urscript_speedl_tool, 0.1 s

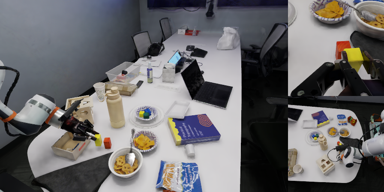R -273 590 575, 84 52 -13, -12 -4 -99, 30. Camera 677, -2 53 85, 100 4 0

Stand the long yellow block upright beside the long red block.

speedl(in_tool([0.000, 0.000, 0.000, 0.00, 0.00, 0.00]), a=5)
rq_move(254)
